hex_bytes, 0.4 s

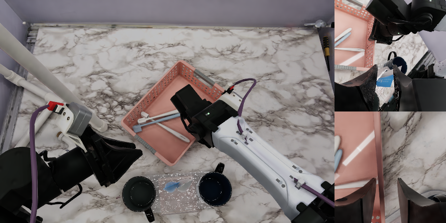R 112 684 184, 28 90 34, 76 1 -65, 34. L -74 470 90, 77 26 58, 61 -57 -55, 24. Camera 756, 0 94 34, 100 0 0

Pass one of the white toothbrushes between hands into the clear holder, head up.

8088017FA7F28018029A9800800800800800800B83
